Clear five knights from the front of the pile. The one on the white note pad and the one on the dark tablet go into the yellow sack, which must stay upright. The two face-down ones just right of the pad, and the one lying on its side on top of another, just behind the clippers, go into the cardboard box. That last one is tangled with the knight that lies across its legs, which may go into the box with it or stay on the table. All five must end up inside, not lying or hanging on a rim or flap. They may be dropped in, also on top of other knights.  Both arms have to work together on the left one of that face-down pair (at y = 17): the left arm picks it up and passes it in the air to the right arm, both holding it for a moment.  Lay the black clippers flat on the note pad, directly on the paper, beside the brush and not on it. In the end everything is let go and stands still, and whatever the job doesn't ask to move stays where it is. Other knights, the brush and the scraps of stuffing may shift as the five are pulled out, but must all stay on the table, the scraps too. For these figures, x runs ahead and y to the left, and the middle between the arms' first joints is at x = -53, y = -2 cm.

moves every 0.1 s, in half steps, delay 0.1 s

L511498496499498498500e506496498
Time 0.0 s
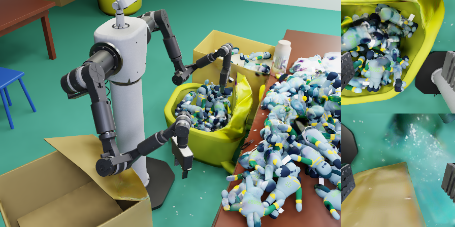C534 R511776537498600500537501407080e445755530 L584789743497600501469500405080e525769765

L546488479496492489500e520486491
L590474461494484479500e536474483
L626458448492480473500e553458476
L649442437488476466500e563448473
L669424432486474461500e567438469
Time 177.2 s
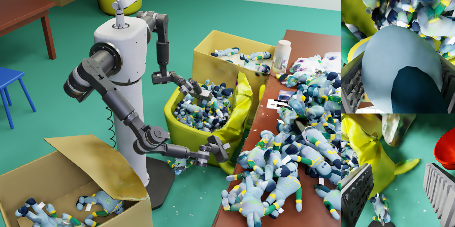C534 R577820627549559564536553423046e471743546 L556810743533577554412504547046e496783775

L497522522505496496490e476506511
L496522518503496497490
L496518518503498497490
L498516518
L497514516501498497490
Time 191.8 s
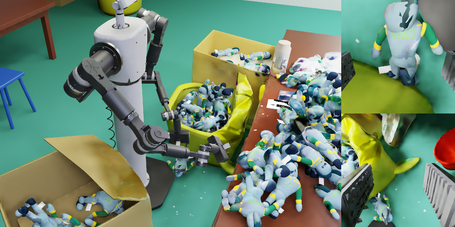C534 R577820627549559564536553423046e471743546 L516890711511599497402511519080e469786783

hold
L501510504498500501500
L502522510
L501526515499500498500
L500528513
L500528513499500498500
L502518510
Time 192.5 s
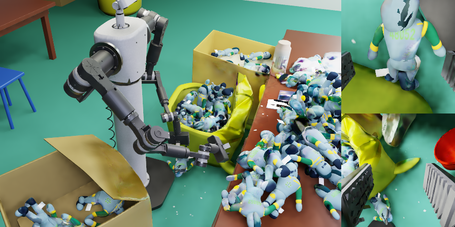C534 R577820627549559564536553423046e471743546 L516896713512599495402513518080e469786784

L500518511
L502522510499500498500
L502526512
L500528513499500498500
L500526513
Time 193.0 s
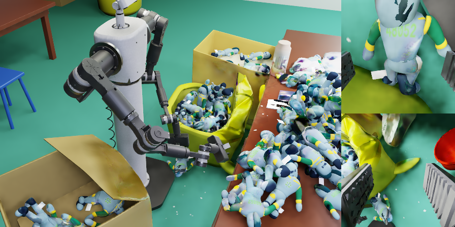C534 R577820627549559564536553423046e471743546 L516902715513599494403514518080e470786784

L499518509
L501518508499500498500
L502522510
L500524511499500498500
L501522508
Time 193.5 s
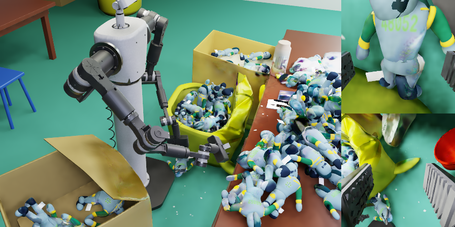C534 R577820627549559564536553423046e471743546 L516908718515599494403516518080e470786784

L501520508e511500502
L503516508499502498500
L505512507
L501514508
L500512506
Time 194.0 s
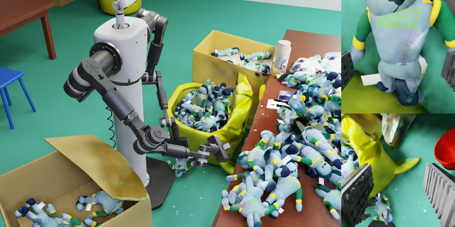C534 R577820627549559564536553423046e471743546 L516912720516598493403517519080e472786783

L500512506
L501510504497500499500
L501510504
L499510504
L499508504
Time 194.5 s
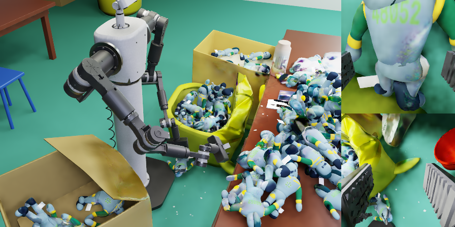C534 R577820627549559564536553423046e471743546 L516915721516598492403518518080e472786783

L501506502
L501506504
L503506501
L501506502
L501504502
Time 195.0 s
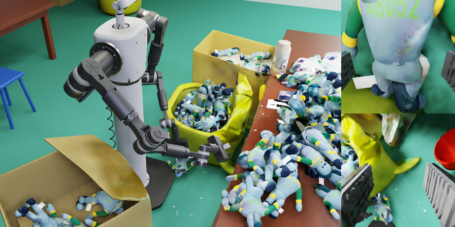C534 R577820627549559564536553423046e471743546 L516917722516598492403518518080e473786782

L501504502
L501504502
L501504502
L501504502499500498500
L501504502
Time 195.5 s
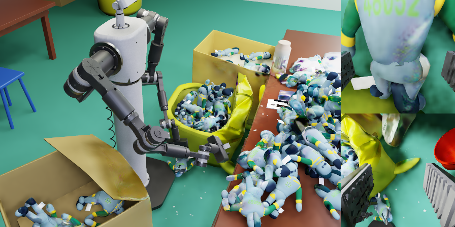C534 R577820627549559564536553423046e471743546 L517918722517598492403518518080e473786782

L499504503
L501504502
L501506502
L502504499
hold
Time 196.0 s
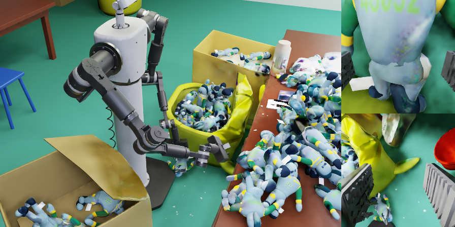C534 R577820627549559564536553423046e471743546 L517919723517598492403518518080e473786782

hold
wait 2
L501502502
L501504502
L501504502
L502504499
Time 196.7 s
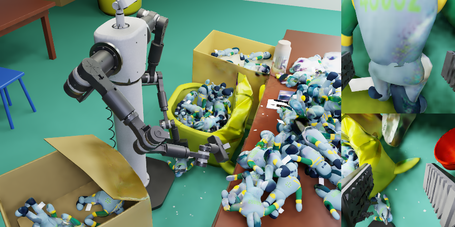C534 R577820627549559564536553423046e471743546 L517920723517598492403518518080e473786781

L502506499
L502506499
L503504501
L503504501
L503504501
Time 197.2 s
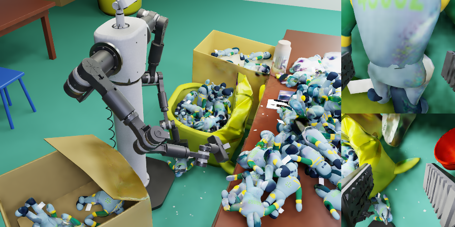C534 R577820627549559564536553423046e471743546 L517921723517598492403518518080e474786780

L502504499
L502504499
L503504501
L503506501
L501506502
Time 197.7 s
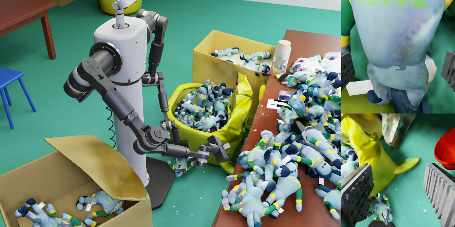C534 R577820627549559564536553423046e471743546 L518922723517598492403518518080e475786779

L502504499
L502504499
L502504499
L501504502
L501504502
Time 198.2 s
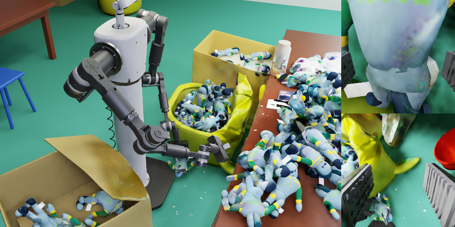C534 R577820627549559564536553423046e471743546 L518923723517598492403518518080e476786778

L501504502
L502504499
L502506499
L502506499
L503504501
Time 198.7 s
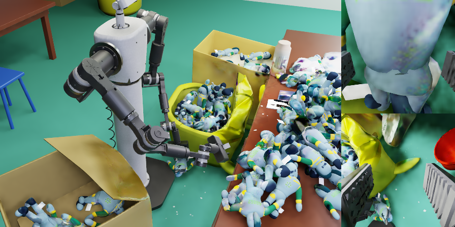C534 R577820627549559564536553423046e471743546 L518925723517598492403518518080e476786776

L503504501
L503504501
L502504499
L502504499
L502504499
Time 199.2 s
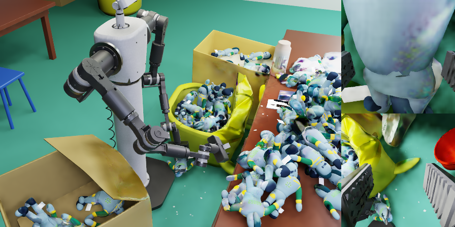C534 R577820627549559564536553423046e471743546 L519926723517598492403518518080e477786775

L503506501
L502506499
L502504499
L502502499
L501504502
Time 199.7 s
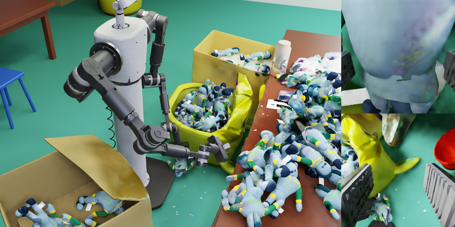C534 R577820627549559564536553423046e471743546 L519927723517598492403518518080e478786774

L500504500
L502504499
L502506499
L502506499
L500504500
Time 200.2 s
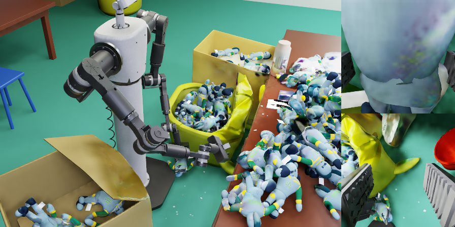C534 R577820627549559564536553423046e471743546 L519928724517598492403518518080e479786772

L502504499
L502504499
L502504499
L503504501
L503504501
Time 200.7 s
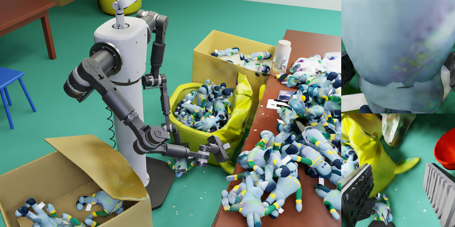C534 R577820627549559564536553423046e471743546 L520929724517598492403518518080e480786770

L502506499
L502506499
Le513498500
L502504499
L503504501
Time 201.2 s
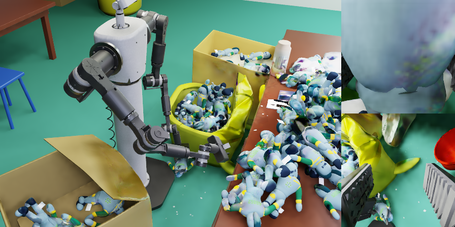C534 R577820627549559564536553423046e471743546 L520930723517598491403518518080e482786769

L502504499
L502504499
L500500500
L500500500
L506504500
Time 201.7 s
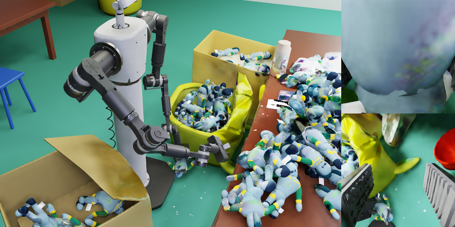C534 R577820627549559564536553423046e471743546 L519931723517598491403519518080e483786768

hold
hold
hold
hold
hold
L500500500500500500460
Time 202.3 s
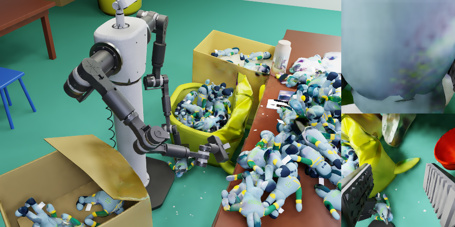C534 R577820627549559564536553423046e471743546 L520931723517598491403518518080e483785767

L500500500500500500460
L500500500500500500460
L500500500500500500460
L500500500500500500460
hold
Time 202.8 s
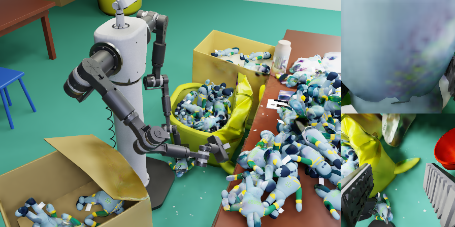C534 R577820627549559564536553423046e471743546 L520931723517598491403518518071e483786768

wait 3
L497486492
L495472487
L495468487
L493468488500502500460
L493468486500502500460
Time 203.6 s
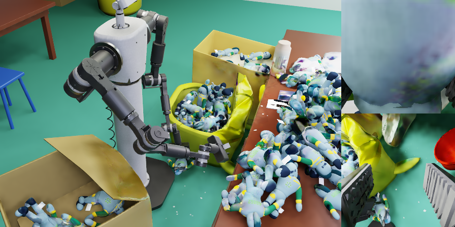C534 R577820627549559564536553423046e471743546 L520925720517598492403518518064e479786773

L493468486500500500460
L493468486
L493470486
L495484491
L497496497
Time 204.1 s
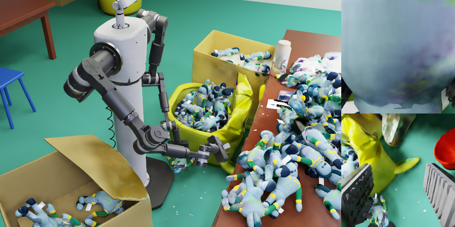C534 R577820627549559564536553423046e471743546 L518917717517598492403519518064e476786778

hold
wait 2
L497476480
L498452460501498504490
L497444450502498506490
L498444448
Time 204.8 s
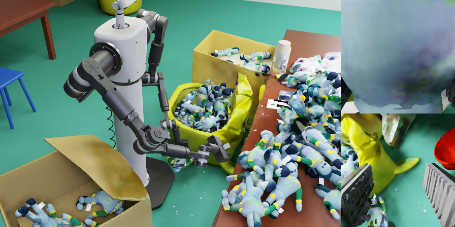C534 R577820627549559564536553423046e471743546 L517910712515599494403516517064e475787777

L500442447501498504490
L500440447502496506490
L504434445499496504490
L507428449499496504490
L512420457500494506490e523498487
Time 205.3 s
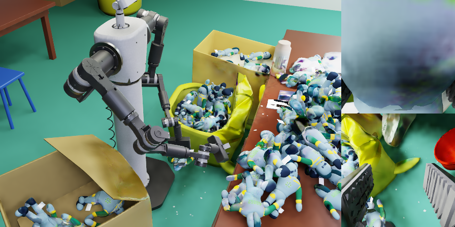C534 R577820627549559564536553423046e471743546 L517894700511599497402511515064e475787773

L518414462501494508490e529498487
L526408467500494506490
L528404473500492506490
L530404476501492508490
L532402476501492508490e544494480
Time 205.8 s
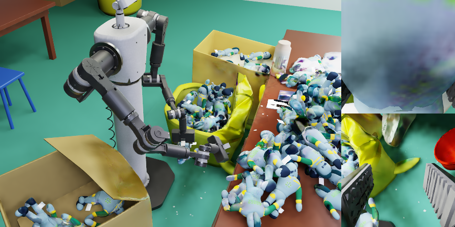C534 R577820627549559564536553423046e471743546 L522870693503600500400503508064e481786768

L533402479501490508490e551492482
L538402486501492508490
L538402499502492510490
L538404510500490511490
L538412529500488511490e547490506
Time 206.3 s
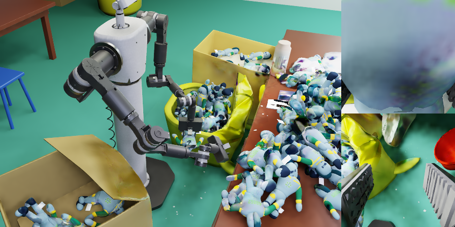C534 R577820627549559564536553423046e471743546 L530845693492600502400492499064e491784764

L538418546500490513490e550488516
L542426561502490512490
L540432564502490512490
L537438572500490513490
L536444576500490511490
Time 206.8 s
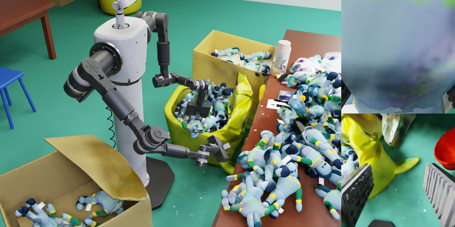C534 R577820627549559564536553423046e471743546 L538826708479598502403479490064e500782767

L526466559502492506490
L516486532501496502490
L509490524501498504490
L510490526501496504490
L510490526
